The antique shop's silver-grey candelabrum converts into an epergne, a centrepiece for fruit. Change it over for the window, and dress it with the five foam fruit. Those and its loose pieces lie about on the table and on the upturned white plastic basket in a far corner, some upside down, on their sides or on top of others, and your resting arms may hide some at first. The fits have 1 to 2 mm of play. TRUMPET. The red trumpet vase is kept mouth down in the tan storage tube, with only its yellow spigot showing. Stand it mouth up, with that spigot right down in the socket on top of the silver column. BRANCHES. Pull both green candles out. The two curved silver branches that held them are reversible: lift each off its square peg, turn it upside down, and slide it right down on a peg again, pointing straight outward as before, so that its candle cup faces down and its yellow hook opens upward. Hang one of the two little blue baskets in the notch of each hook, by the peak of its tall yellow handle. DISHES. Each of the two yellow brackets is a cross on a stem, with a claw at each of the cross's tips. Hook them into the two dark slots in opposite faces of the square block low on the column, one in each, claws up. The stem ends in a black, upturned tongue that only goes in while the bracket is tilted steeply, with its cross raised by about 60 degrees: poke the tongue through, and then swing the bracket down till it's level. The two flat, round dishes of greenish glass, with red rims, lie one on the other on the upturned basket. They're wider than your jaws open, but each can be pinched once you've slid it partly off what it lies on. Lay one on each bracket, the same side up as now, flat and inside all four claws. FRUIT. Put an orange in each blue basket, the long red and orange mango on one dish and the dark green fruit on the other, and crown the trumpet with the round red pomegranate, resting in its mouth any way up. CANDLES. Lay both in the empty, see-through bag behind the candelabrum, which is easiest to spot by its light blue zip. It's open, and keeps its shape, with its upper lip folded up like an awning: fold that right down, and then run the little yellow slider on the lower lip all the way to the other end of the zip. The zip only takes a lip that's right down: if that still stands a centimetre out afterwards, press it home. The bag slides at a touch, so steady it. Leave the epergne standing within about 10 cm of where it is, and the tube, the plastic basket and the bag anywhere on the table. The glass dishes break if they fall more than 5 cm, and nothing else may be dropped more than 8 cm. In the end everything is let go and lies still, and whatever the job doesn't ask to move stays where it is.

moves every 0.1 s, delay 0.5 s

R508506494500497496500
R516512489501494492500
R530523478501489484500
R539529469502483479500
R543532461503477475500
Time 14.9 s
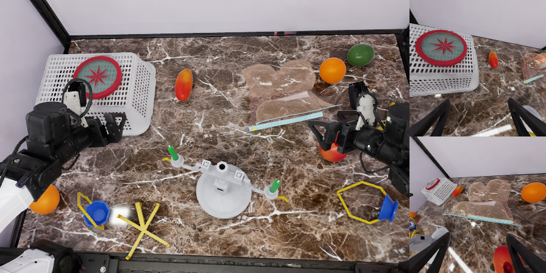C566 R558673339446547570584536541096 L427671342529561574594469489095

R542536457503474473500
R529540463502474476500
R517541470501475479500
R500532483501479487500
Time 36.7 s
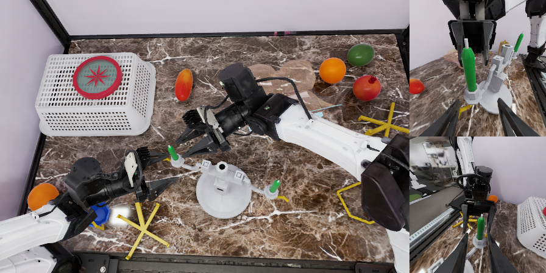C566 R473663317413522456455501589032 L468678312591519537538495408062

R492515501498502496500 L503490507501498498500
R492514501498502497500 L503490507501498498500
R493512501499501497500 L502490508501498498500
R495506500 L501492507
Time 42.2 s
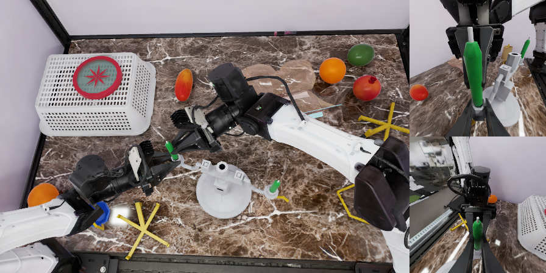C566 R469662317413524457457504590012 L471675316590514541542497409021

R502493499
R501493499
R501494500
R501497500
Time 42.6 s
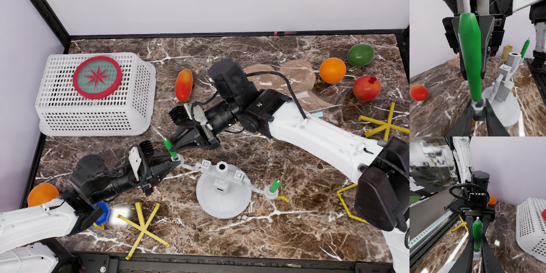C566 R469659317413524457457504590012 L471675316590514541541497409021

R500501501
R499503501
R499503501
R499503501
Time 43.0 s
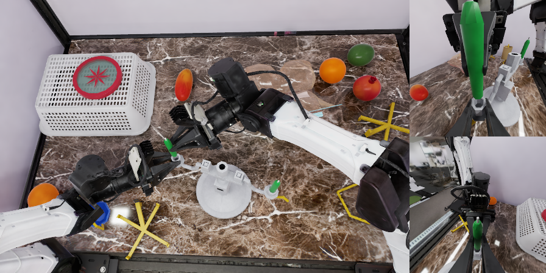C566 R469658316413524457457503590012 L471675316590514541541497409021

R499503501
R500503501
R500503501
R500503500
R500503500
R499503500
R500502500
R500502500
R500502500
R500502500
R500502500
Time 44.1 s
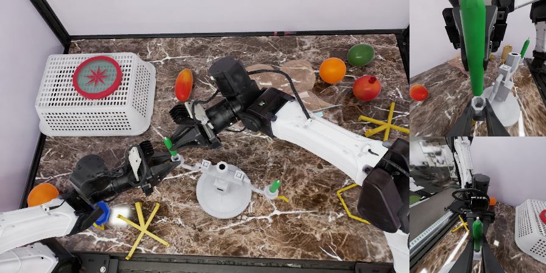C566 R469657316413524458457503590012 L471675316590514540541497409021

R500502500
R504500504497503498490 L500500500500500500540
R508498509495506496490 L500500500500500500540
R525507521488515489490 L498500502500498500529
R541514533481524484490 L495504508499495502500
R551515537476532481490 L494506509498494502500
R550511536475537481490 L493505508498494502500
R540506525475538483490 L490504505498494503500
R532503516474539484490 L487503504497494503500
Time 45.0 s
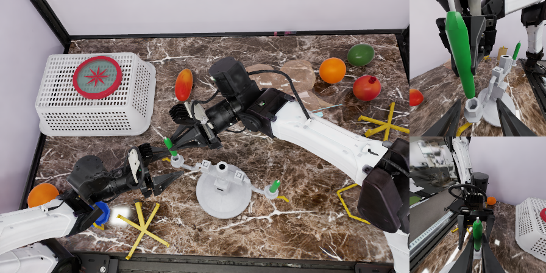C566 R470658317412525459459506591012 L472674314593512535536497407059

R528502511473541487490 L481501502497494503500
R528503511473543489490 L477502500496494504500
R531504510473545493490 L473505498494495505500
R532504509474546496490 L473506496493495506500
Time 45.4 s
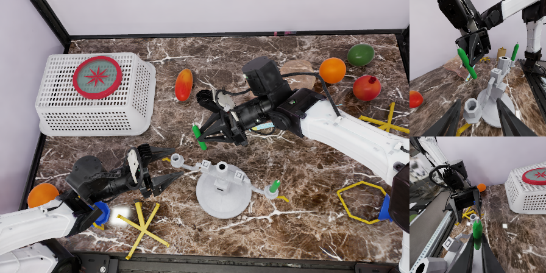C566 R486665325409536479491533594012 L472673313593511535536498407059

R534504508474547500490 L465504495492496506500
R536503509476548503490 L457503493491496507500
R538503510477549507490 L447500492491497507500
R541504510478549510490 L443497490490499507500
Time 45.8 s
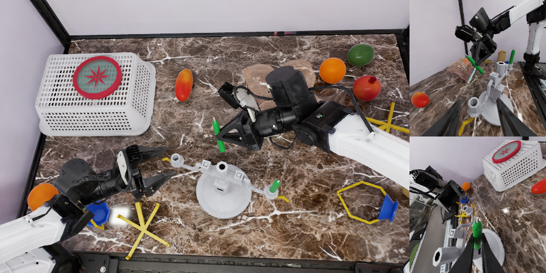C566 R497666326412547502531554578012 L467667312593507537537500407059

R543505509480549514490 L453499490489501506500
R545505509481550516490 L464496489489504505500
R546506509484549519490 L484505489488506503500
R547506509485549522490 L495508492490505502500
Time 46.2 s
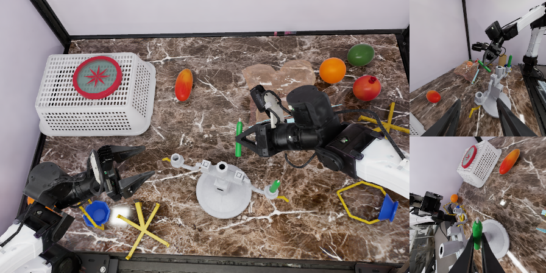C566 R508668325420554526560568542012 L455659310591504541541502409059

R545518512487549524490 L500509496492503501500
R542527514489549526490 L499506500494500501500
R527548520492543524490 L498505503495498502500
R515562523495537522490 L497504505496497502500
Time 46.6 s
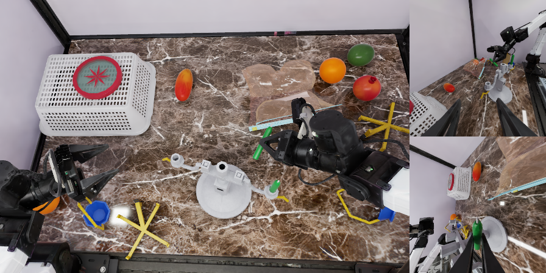C566 R522672324433556548563577498012 L439654309589508544544503410059

R505563528499528519490 L497503506496497502500
R501556529503522517490 L497503506497497501500
R497521533508515516490 L498503505497497501500
R493495536510511515490 L498503504
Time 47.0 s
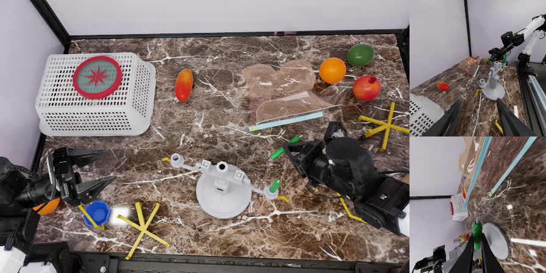C566 R536680323449554567540584463012 L439655306592510538539499408059

R495480529510507512490 L499501502
R496478523509505509490 L499499502
R497486514506504506490
R499493509504503504490 L500498500
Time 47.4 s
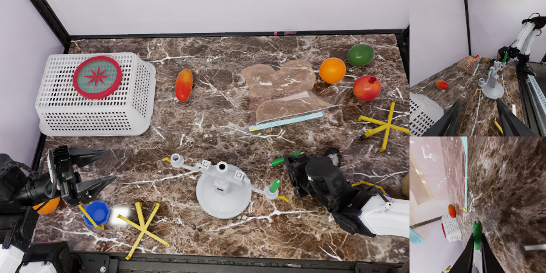C566 R540707326463558573523581447012 L439656306592512538539497408059

R500495508503503503490
R500496508503503502490
R500497507502503502490
R501496506502502501490
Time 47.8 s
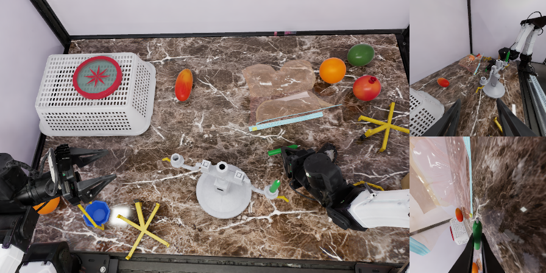C566 R538705332463550578514586451012 L438657307591513540541496409059

R501497504
R501498502
hold
hold
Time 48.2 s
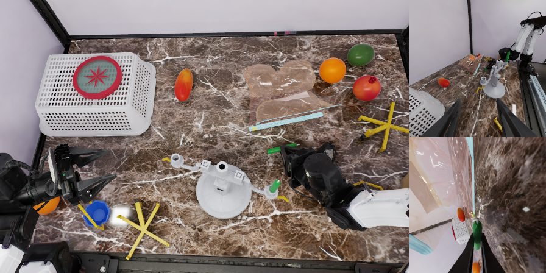C566 R538704333462548579512587452012 L438656307591513540541496409059

hold
hold
R498502506
R497503513
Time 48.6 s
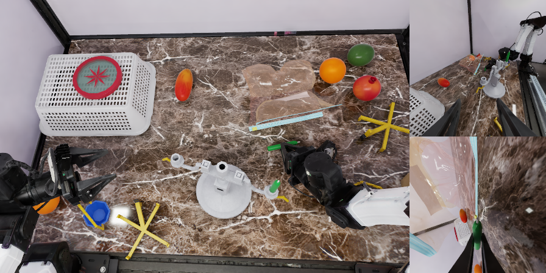C566 R538703335463546581510588454012 L438656307591513540541496409059

R494505525501500500490
R492508533502499499490
R489508536502497499490
R487506536501496499490
R486503533500496500490
R486504531498495499490
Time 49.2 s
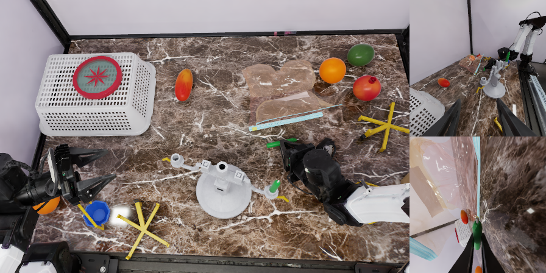C566 R538703338464546582508589454012 L438656307591513540541496409059

R488511525491495497490
R491518521485495494490
R493521512482495493490
R495524503480495493490
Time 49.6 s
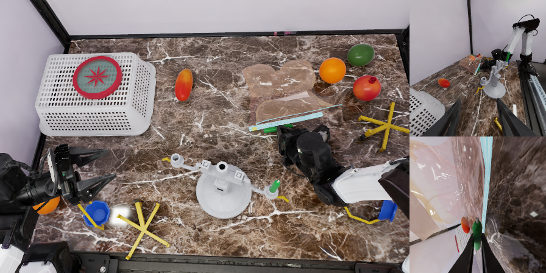C566 R537705351467544583507589456012 L438656307591513540541497409059

R499526493482495494490
R501525488486496495490
R501522487489497497490
R500517489492497498490
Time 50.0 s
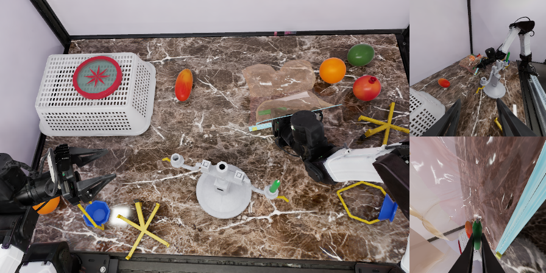C566 R534704363466545583506589454012 L438656307591513540541497409059

R499513492494497499490
R499511493495497500490
R499509494496498500490
R500505496
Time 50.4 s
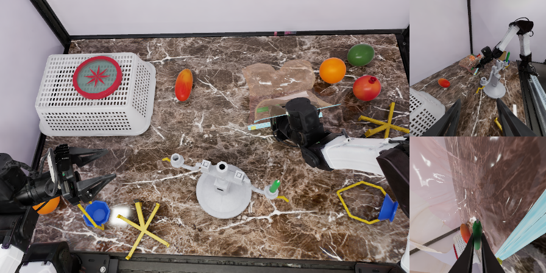C566 R533706365467555577510583445012 L438656307591513540541497409059

R500503498
hold
hold
R501500500500500500514
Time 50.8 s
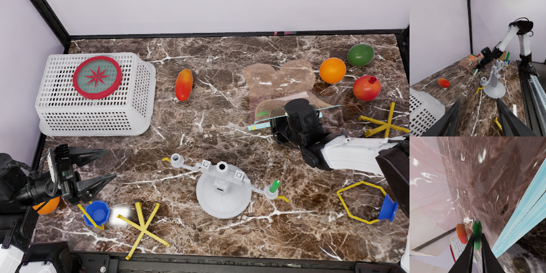C566 R533709363466559574512580442012 L438656307591513540541497409059

R501500500500500500509
R501500500500500500508
hold
hold
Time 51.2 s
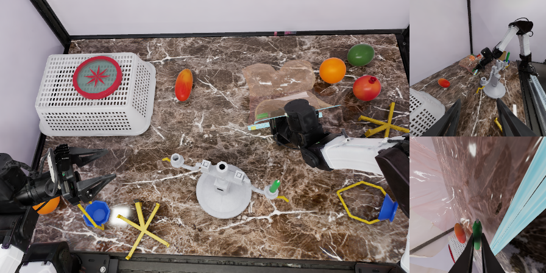C566 R533710362465560572512579440012 L438656307591513540541497409059

hold
hold
R501498498
R502497496
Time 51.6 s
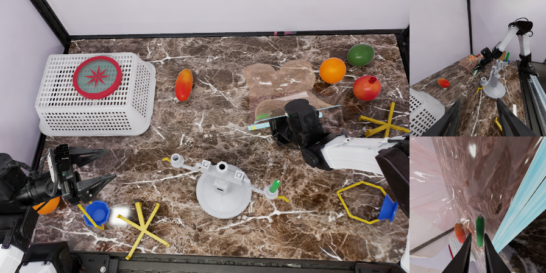C566 R533710362465560572512579440021 L438656307591513540541497409059

R503494493503500500500
R504492489506500501500
R504489488512500503500
R502488487516500503500
R500487492515500502500
R498487495511500501500
R496488499508500500500
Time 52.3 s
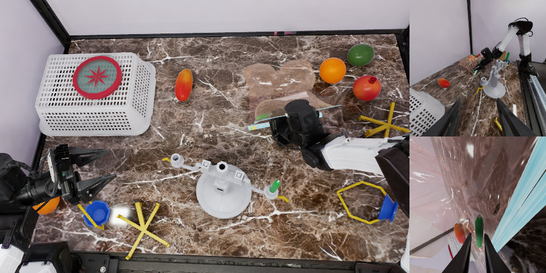C566 R533710362465560572512579440021 L438656307591513540541497409059

R497489500507500500500
R498491499506500499500
R498493498505500499500
R498495498503500499500
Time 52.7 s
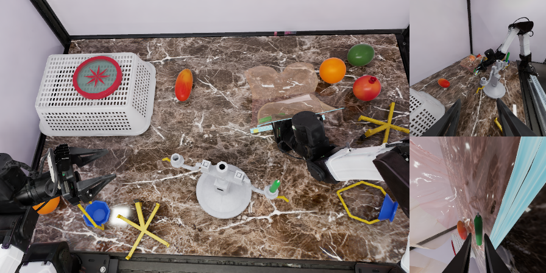C566 R535710359464552577509585447021 L438656307591513540541497409059

R499495499
R500496500
R501497501
R500497500
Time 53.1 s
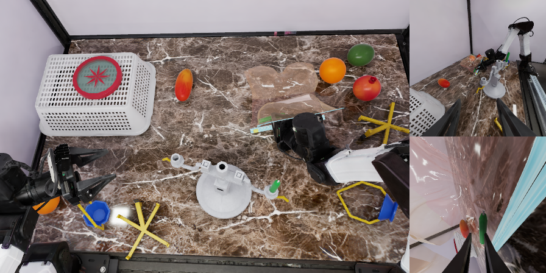C566 R534708359463549579509587451021 L438656307591513540541497409059

R500497501
R500497500
R500497500
R500497500
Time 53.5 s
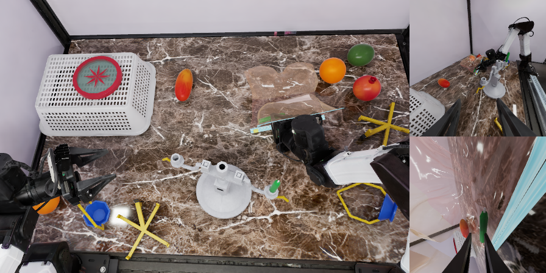C566 R534708358464548580510587453021 L438656307591513540541497409059

R500497500
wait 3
R500502500
R500502500
R500502500
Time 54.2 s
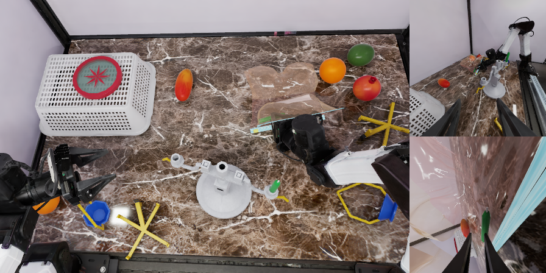C566 R534707359464547581510588453021 L438656307591513540541497409059

R500502500
R500502500
R500502500
hold
R501501495500500500479 L506502507501497502500
R502501490501500500479 L513503514501495505500
R504499481502500500491 L526504525503489509500
R504494475503500501500 L534504536504483512500
R504486471505500502500 L539497539507477512500
R504482471506501503500 L537489540511471510500
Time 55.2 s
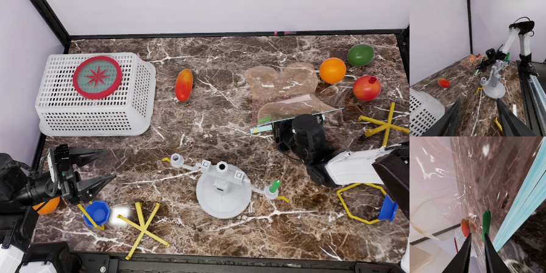C566 R534707359464547581509588453015 L438656307591513540541497409059

R507483468504502503500 L535480532514467506500
R508485467503503503500 L533474525515465502500
R507488471502503503500 L536465516516464498500
R506490478501503503500 L538459512516462494500
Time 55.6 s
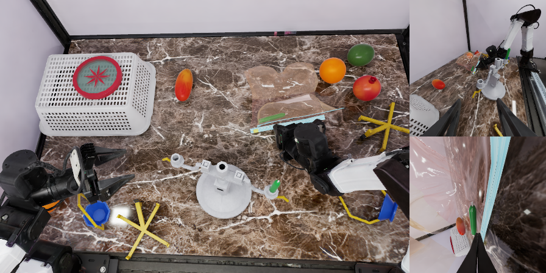C566 R536710351464550579512586451000 L450659308590521538539499408059

R508485483501499496500 L544458508515462491500
R511480485501495490500 L547458505514462488500
R519473474501485479500 L549466501512463485500
R526475462501477469500 L550473496510466483500
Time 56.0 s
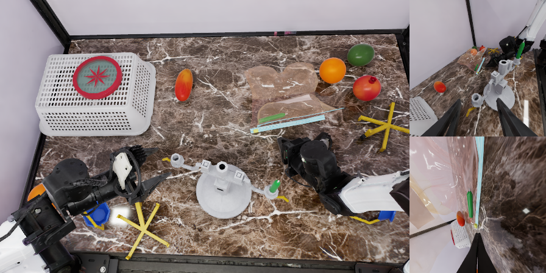C566 R537706340463549579513587453000 L468661309581528551550512414059

R526493455498469462500 L545488486507469483500
R524510456496465457500 L541498477505472483500
R517531462494462455500 L533510467503474483500
R510534468494459456500 L528519460501476484500
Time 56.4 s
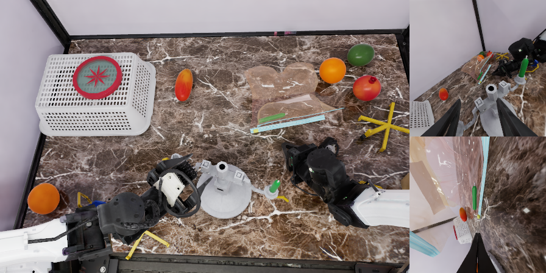C566 R539698334462547580515588455000 L489655304569521570566523428059

R502524475496455462500 L519527467500478486500
R498515480498453467500 L513531475499480487500
R496513481499451472500 L503521496499484489500
R496514478498449475500 L497512511499487492500
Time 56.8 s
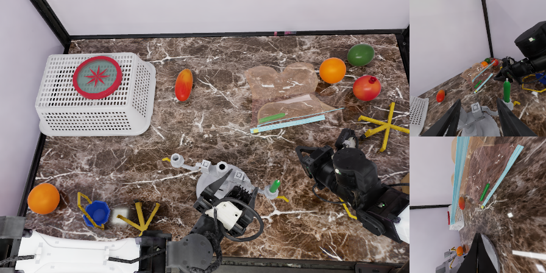C566 R545687324457554572548581468000 L510657295554509583581522445059

R497510476498447479500 L493500513499491493500
R497505475499446483500 L494494509499493494500
R497499474499445489500 L494496507499494496500
R497497472499444493500 L494499505500495498500
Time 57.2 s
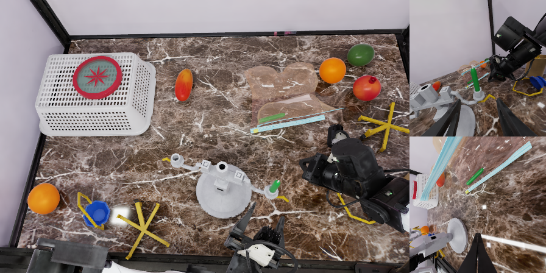C566 R546692318455573552582557490000 L521668283543504590589516457059

R497492471499444498500 L494500504500495499500
R496488470499444503500 L494500504500495499500
R495481470500444509500 L495501504500496500500
R495476470501445514500 L497502503
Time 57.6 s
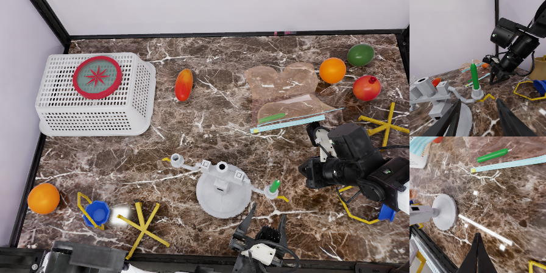C566 R545694314452583530587539530000 L521670284539502592591511461059

R495469471502448520500 L499502502
R494464472503450524500 L500502501
R493458475505453530500
R492453478506456534500
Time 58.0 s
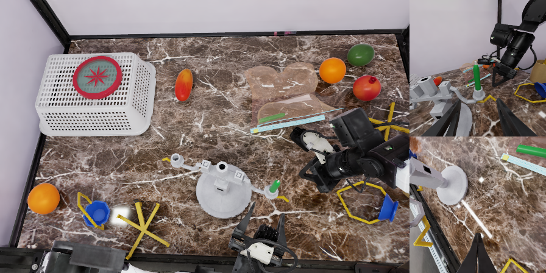C566 R545691309447585506563535569000 L520669285537502593593508463059

R492447483508462539500
R492442487509467542500
R487443490511473543500
R482446492512479543500
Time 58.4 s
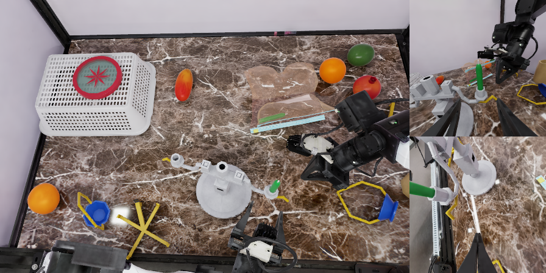C566 R544682305439577484519534592000 L520670285535502594593509465059

R478464489506487533500
R477479488501493523500
R482489491496498514500
R487493493495499509500
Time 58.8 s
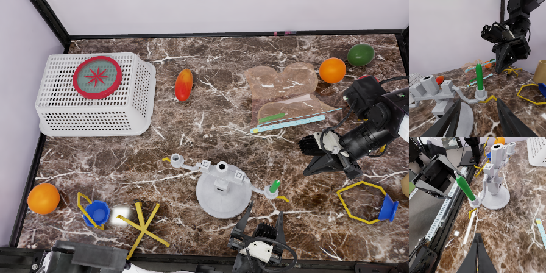C566 R542670304427560469475518595000 L520670285535502594593509465059

R492493496494501507500
R494491497494501506500
R495492496493501505500
R496492495493501505500
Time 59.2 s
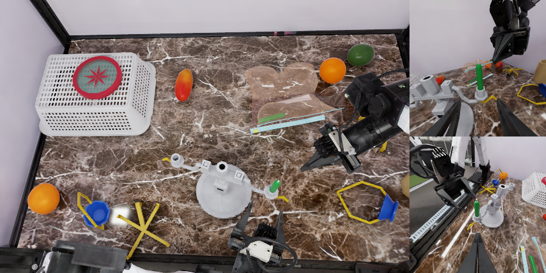C566 R538661303418545464459497591000 L520670285535502594593509465059

R496493495493501504500
R497495496494501502500
R498497497495500501500
R500499498497500500500
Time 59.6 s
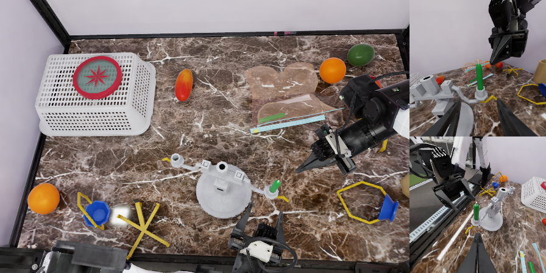C566 R536662303417543464458495590000 L520670285535502594593509465059

hold
hold
R501502501
R501502501
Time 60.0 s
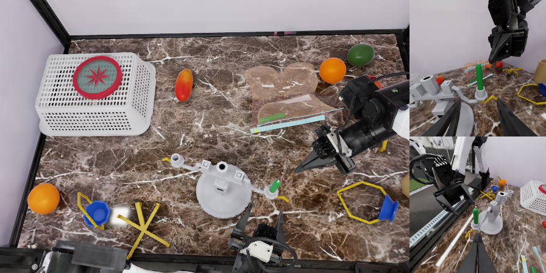C566 R535660302415538463459496591000 L520670285535502594593509465059

R500502501
R500502502
R500502502
R500502502
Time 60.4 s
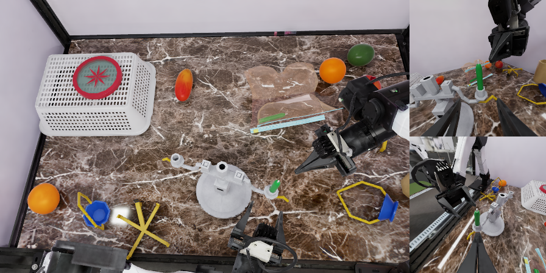C566 R535659301415537462459498591000 L520670285535502594593509465059

R500502502
R500502501
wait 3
R498502499501500500532 L501501502
R496504498501500500532 L502502504500500499500
R490508494502500499524 L505505509500500497500
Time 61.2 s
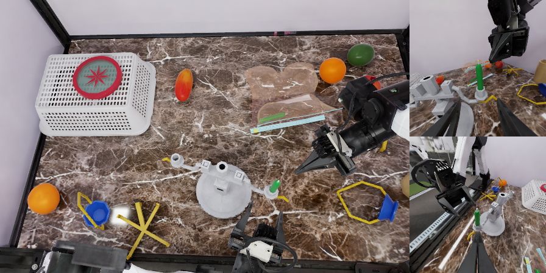C566 R535659301415536462459499591000 L520670285535502594593509465059

R486512489 L507507513500500495500
R482513487 L511510517500501495500
R480510490504501500500 L512510519500502496500
R480508494505501501500 L513507519500503497500
R480508496504502501500 L513506518500503497500
R484506499504502501500 L512505513500503497500
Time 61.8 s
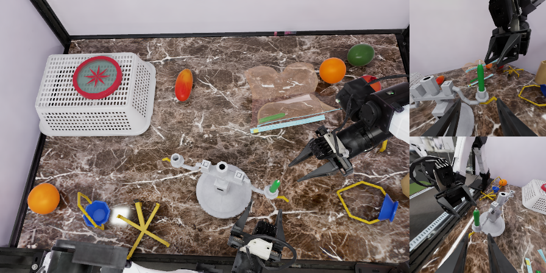C566 R533662301415537461458499591031 L520670287533501594594508467059

R488504500504502501500 L511505508500503497500
R492499502504502501500 L509503503500503498500
R496498502504502500500 L507501500500503497500
R498497501504502500500 L506500499500503497500
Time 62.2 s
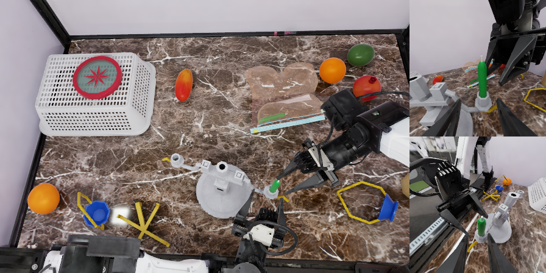C566 R528666296416537460457500590031 L521673294532501595595507468059

R500497500504501500500 L505500499500503497500
R500498499503501500500 L505501499500502498500
R500498499503501500500 L504501499500502498500
L503501499
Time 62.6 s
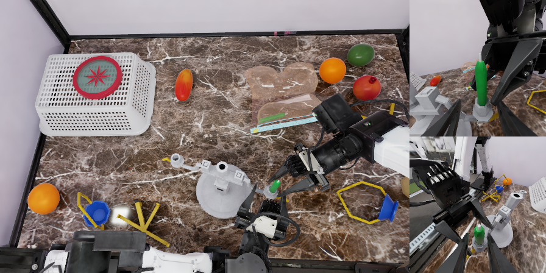C566 R524668295416537460457500590031 L523675297532501595594507468059

L503500500
L502499500
hold
hold
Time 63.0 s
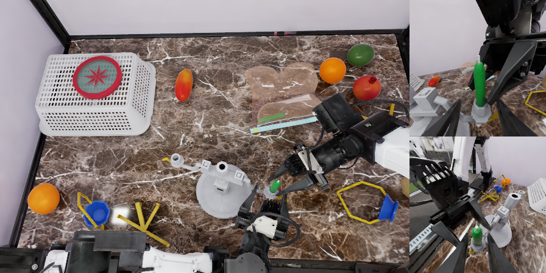C566 R524668296416537461458499591031 L524675297533500594594506467059

hold
R500501500500500500469 L499501500499500500460
R500501500500500500469 L499501500499500500460
R500500500500500500484 L499501500500500500467
